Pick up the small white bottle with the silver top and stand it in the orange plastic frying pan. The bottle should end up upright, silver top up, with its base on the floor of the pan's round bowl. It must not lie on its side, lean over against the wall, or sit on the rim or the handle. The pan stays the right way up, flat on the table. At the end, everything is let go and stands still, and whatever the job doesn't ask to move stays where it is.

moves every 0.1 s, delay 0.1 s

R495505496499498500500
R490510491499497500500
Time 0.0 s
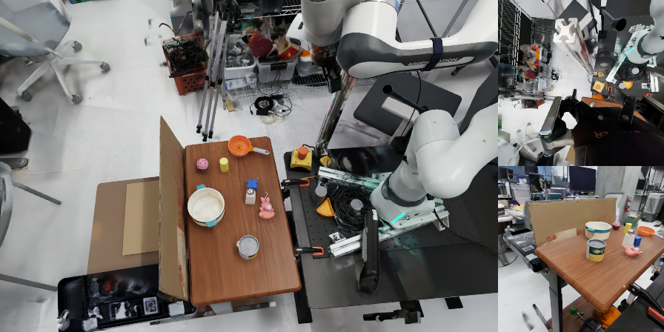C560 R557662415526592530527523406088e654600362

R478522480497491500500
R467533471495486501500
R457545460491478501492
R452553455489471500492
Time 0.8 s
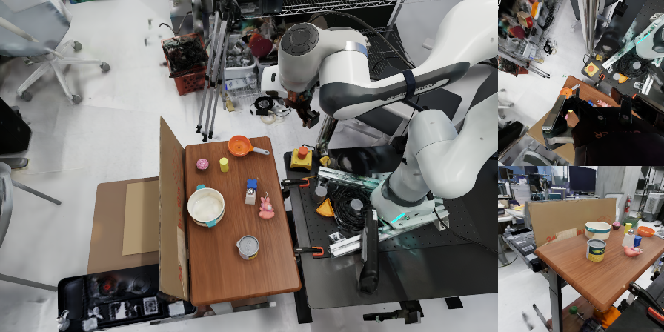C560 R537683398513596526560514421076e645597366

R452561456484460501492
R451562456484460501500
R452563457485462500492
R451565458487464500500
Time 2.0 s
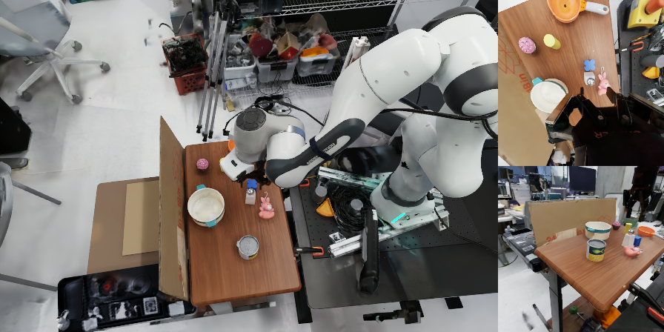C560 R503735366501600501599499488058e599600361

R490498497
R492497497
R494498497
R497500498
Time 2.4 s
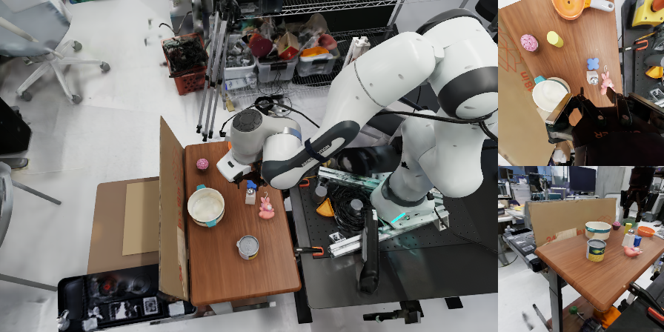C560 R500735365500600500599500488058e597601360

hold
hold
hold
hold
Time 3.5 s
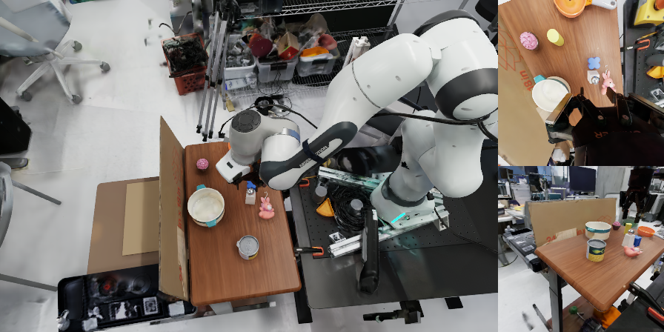C560 R500737365501600500599499489058e595602360

R509543510
R506543507
R504537504
R503530503
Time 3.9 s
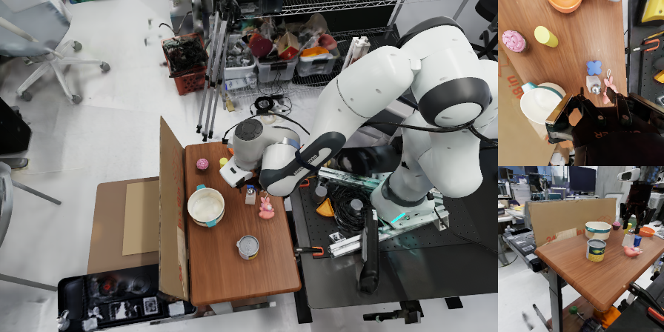C560 R502748367501600500599499489058e589605359

R502522503
R502516503
R501509503
R501504503
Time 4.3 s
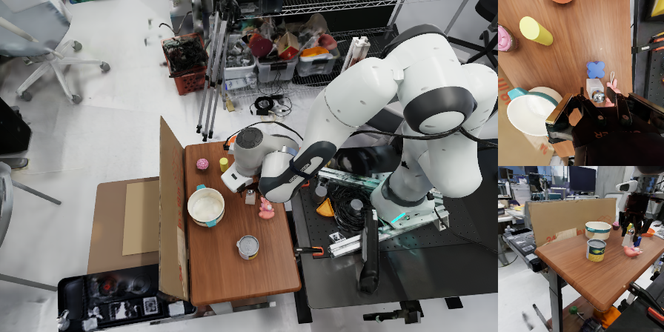C560 R502755367501600500599499489058e584607358

R500501502
R500500502
R500500502500500501460
R500500502500500501460
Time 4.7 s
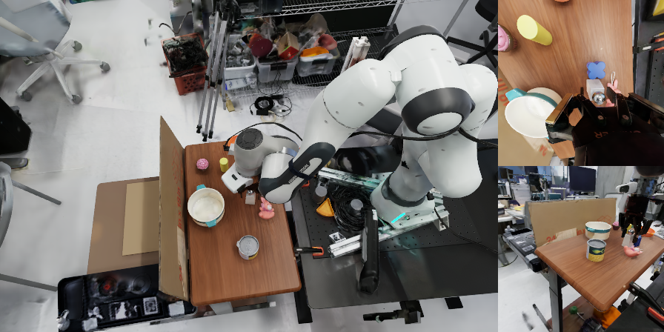C560 R502756367501600500599499489058e583608357

R501500502500500501460
R502500502500499501460
R502500501500499501462
R503500501500500500469
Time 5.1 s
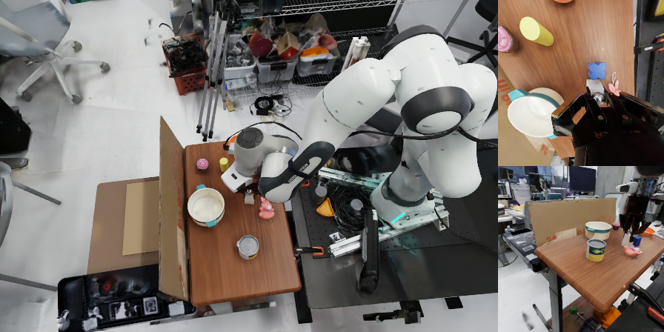C560 R502756367500600500599500489030e583608358

R503500500500500500470
R504500500500500500470
R504500500
R504500500
R504500500
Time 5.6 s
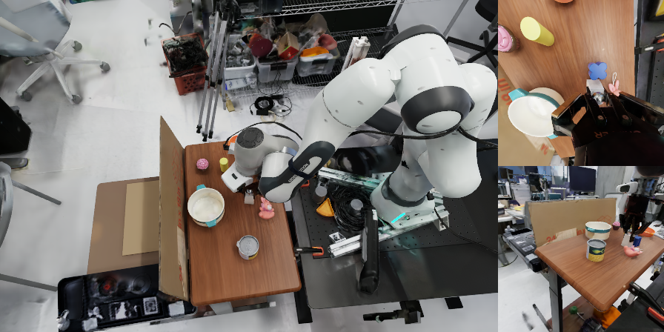C560 R502756367500600500599500489030e583608358

R503500500
R503500500
R503500500
R503500500
R502500500
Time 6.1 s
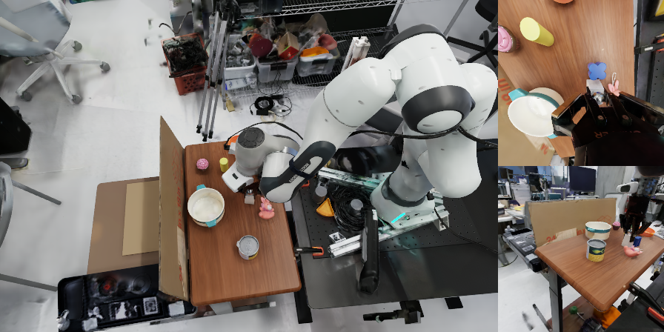C560 R502756368499600500599501489030e583608358

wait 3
R501492500
R501483500
R500465501
R498448502
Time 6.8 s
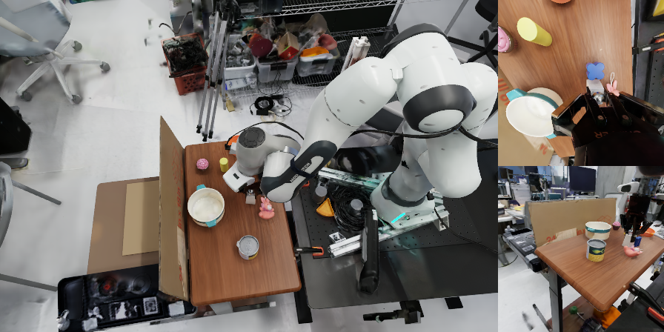C560 R503756367500600500599500489030e584607358

R495441513
R493440524
R489454544
R485469560
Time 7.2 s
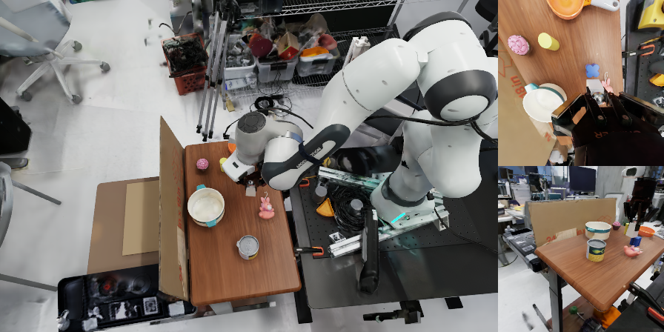C560 R503742371500600499600500490030e593602361

R481482572
R478491578
R475495578
R471498577
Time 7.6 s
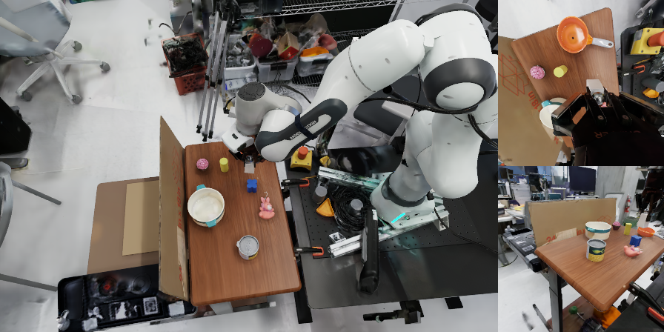C560 R502736391499600499599501489030e595602366

R469502573
R469504570
R471513557
R473519545
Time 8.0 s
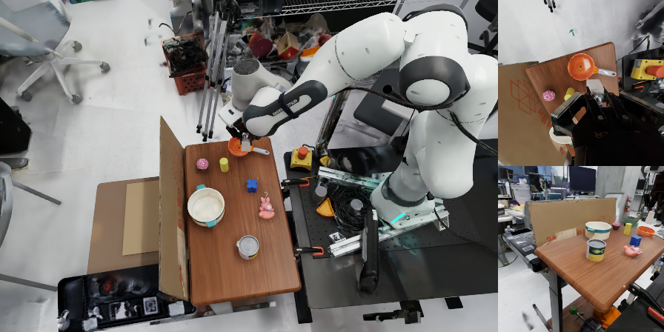C560 R499736411499600500599501489030e589605371

R476522528
R479521515
R480513506
R480505503
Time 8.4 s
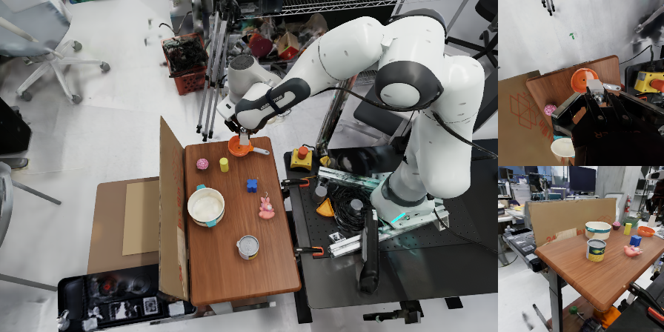C560 R497743422501600500599499489030e581610374

R481499503
R482497503
R483497503
R484497503
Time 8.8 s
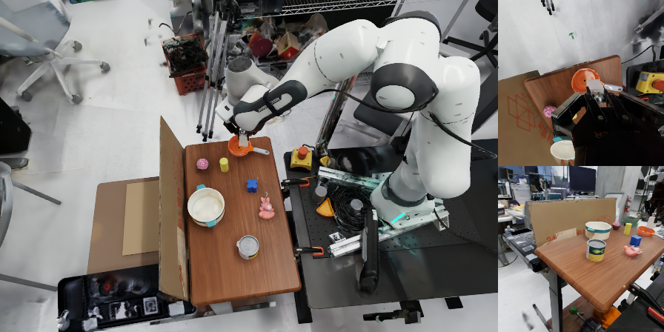C560 R496744422502600500599498489030e580611374

R486498503
R490500502
R495502501
R499502500
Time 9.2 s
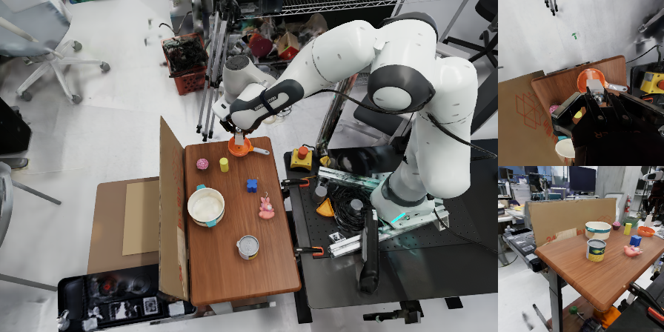C560 R492743423500600500599500489030e579612374

hold
R502499499
R502498499
R502498499
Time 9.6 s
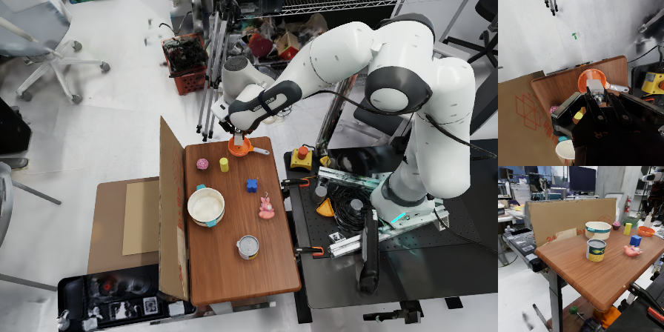C560 R492744423500600500599500489030e578613374

R502498499
R502498499
R502498499
R502498499
R501498499
R501498499
R501498499
R501498500
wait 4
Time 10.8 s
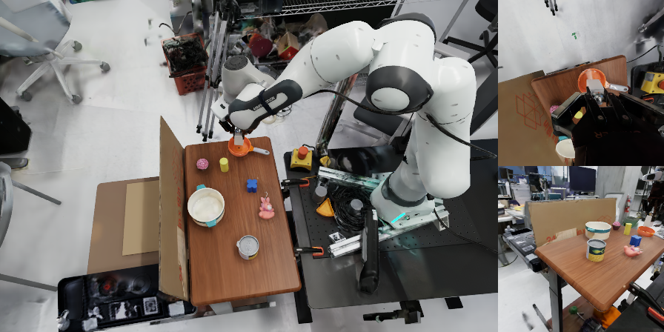C560 R492743423500600500599500489030e578612374

hold
R500507500
R498513501
R498520501
R498526501
R497528502
R495527503
R493523504
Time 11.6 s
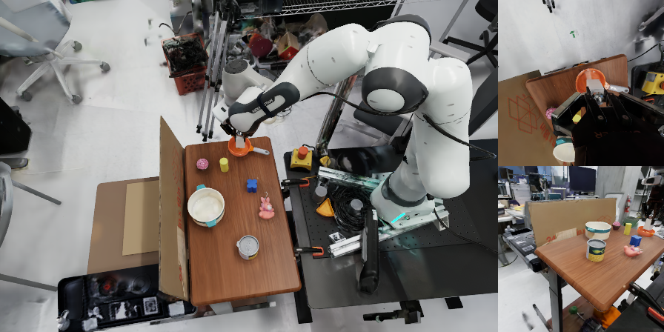C560 R493748422502600498599498489030e576614375

R493519504
R492515504
R492513504
R492511504
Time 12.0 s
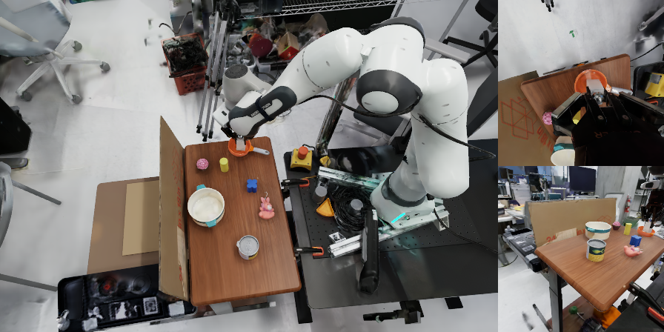C560 R493752422502600498599498489030e574616376

R492511504
R492510504
R492510504
R492509504
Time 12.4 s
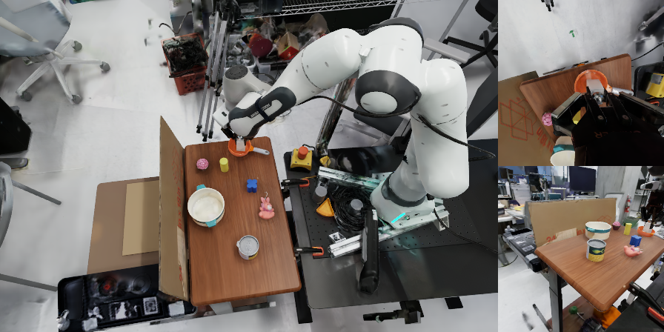C560 R493753422502600498599498489030e574616376

R492508504
R492508504
R492508504
R493507503
R495506503
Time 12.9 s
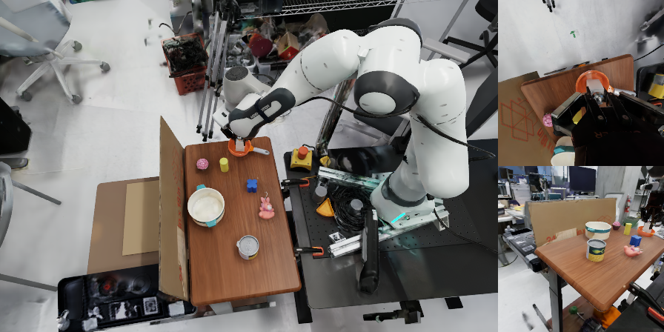C560 R492754423501600499599499489030e573616376

R496503502
R497501501
hold
hold
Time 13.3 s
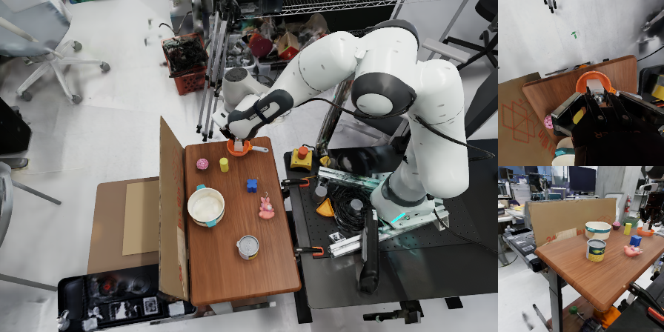C560 R491755423500600500599500489030e572617376

hold
hold
R501501500500500500524
R501501500500500500524
R501501500500500500524
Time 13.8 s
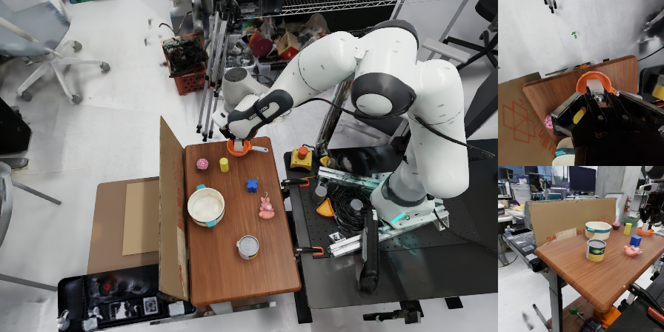C560 R491755423500600500599500489033e572618376

R501500500500500500518
R500498500500500500510
R500496500
R500496500
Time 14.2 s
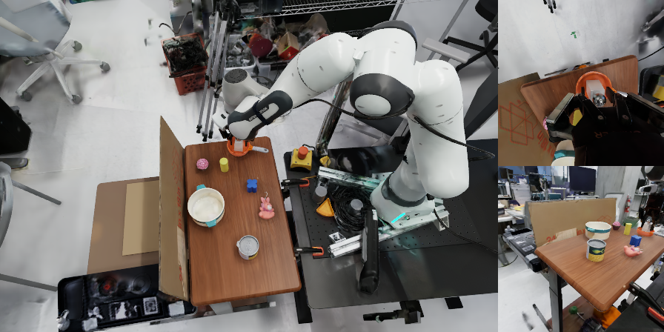C560 R491756423500600500599500489054e572618376

R500497500
R501497499
R501497499
R502498499
R502498499
R502490499
R502482499
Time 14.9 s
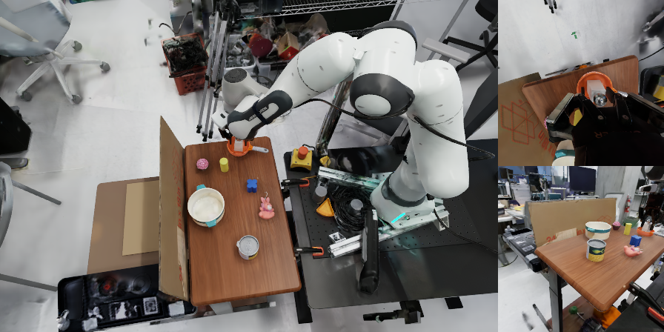C560 R491755424500600500599500489054e572618376

R502468499
R504456499
R506450499
R508448500
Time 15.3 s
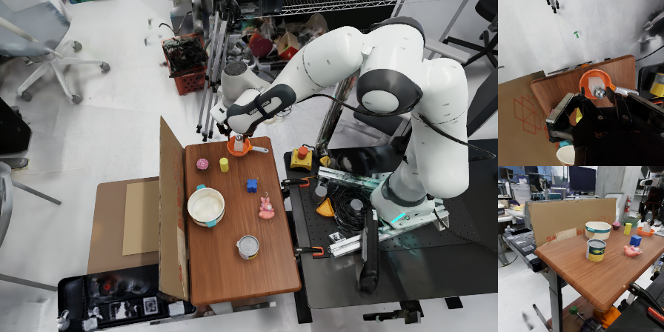C560 R489747423498600499599502489054e575615376

R508458500501500497500
R508469500502501497500
R508484500502501497500
R508494500502502496500
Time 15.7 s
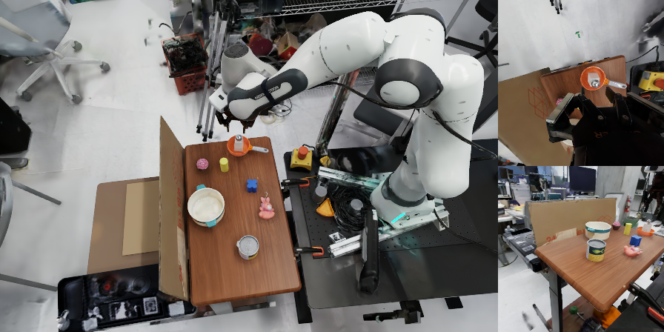C560 R489734423497600498600503491054e582610375

R508500500502502496500
R508502500503502496500
R507502501503502496500
R507502501503502496500
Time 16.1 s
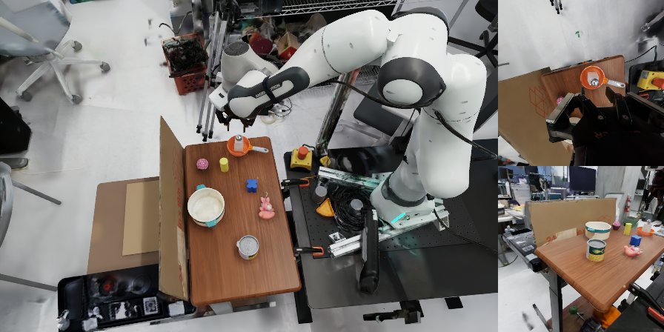C560 R490733423497600498600503491054e583609375

R505501500502501497500
R503501500
R502501500
hold
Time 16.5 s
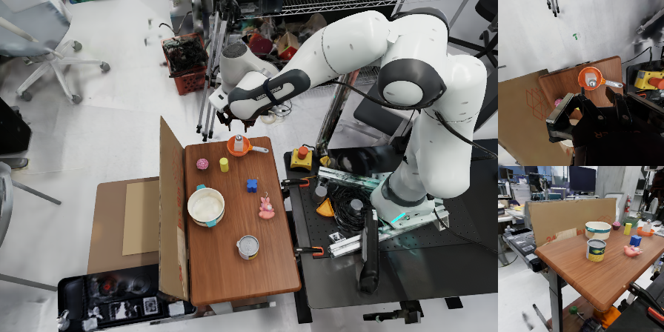C560 R491733423500600500599500490054e583609374

hold
hold
hold
hold
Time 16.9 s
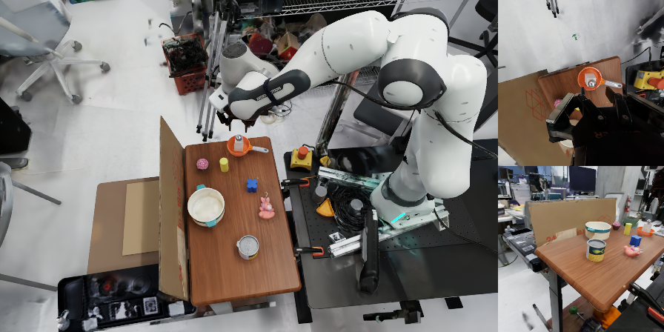C560 R491733423500600500599500489054e583609374

hold
hold
hold
hold
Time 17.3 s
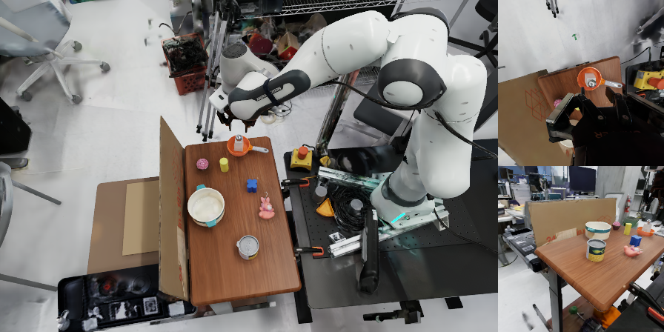C560 R491733423500600500599500489054e583609374

hold
hold
hold
hold
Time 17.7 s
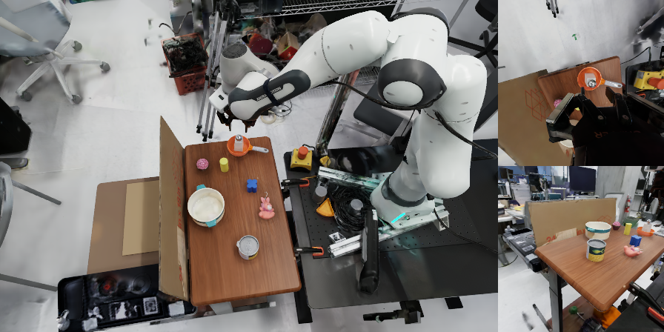C560 R491733423500600500599500489054e583609374

done
